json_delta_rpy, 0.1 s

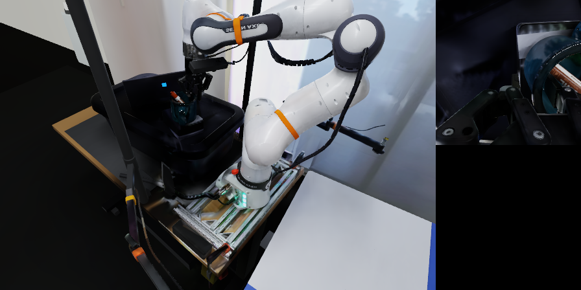R 331 -39 326, 0 10 -99, 32 94 10, 35. Camera -289 545 878, 47 -55 -69, -76 -65 0

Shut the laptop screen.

{"arm": {"position": {"x": 3.6, "y": 1.4, "z": 17.1}, "rotation": {"roll": -0.4, "pitch": 0.1, "yaw": -0.5}, "grip": 0.39}}
